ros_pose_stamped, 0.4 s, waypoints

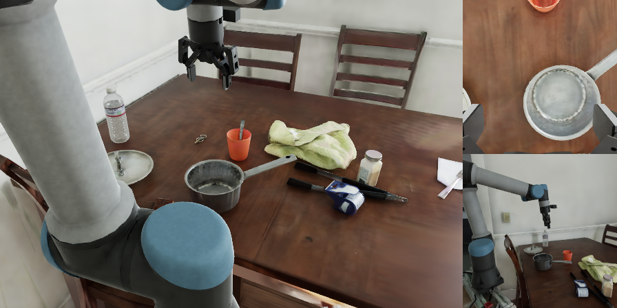R 464 -61 315, 12 -3 -99, -56 -83 -4, 85. Camera -331 -13 625, 83 -11 -54, -12 -99 1
pose: {position: {x: 0.4636, y: -0.0608, z: 0.3155}, orientation: {x: -0.954, y: 0.292, z: -0.061, w: 0.001}}
gripper: {position: 0.0849}

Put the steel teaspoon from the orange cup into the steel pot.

pose: {position: {x: 0.5888, y: -0.1363, z: 0.2070}, orientation: {x: -0.967, y: 0.214, z: -0.139, w: -0.020}}
